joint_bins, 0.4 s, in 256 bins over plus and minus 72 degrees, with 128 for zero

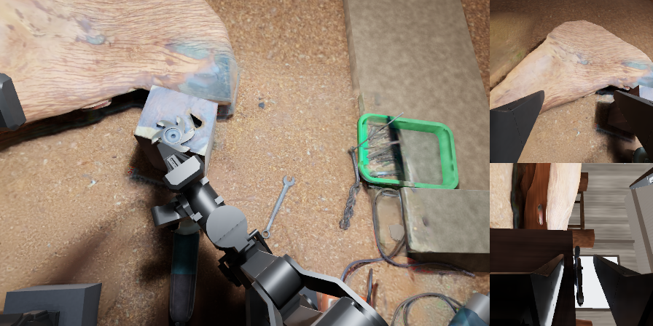R joints 37 99 13 85 1 -90, 303 -2 230, 80 60 -1, 0 1 100, 37. L joints 0 71 74 -45 0 0, 353 230 369, 74 -1 -67, 0 -100 1, 86. Camera 136 -82 750, 27 -11 -96, -3 -99 11

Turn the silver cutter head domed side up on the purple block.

128 125 128 123 129 127 106 128 128 128 128 128 128 255
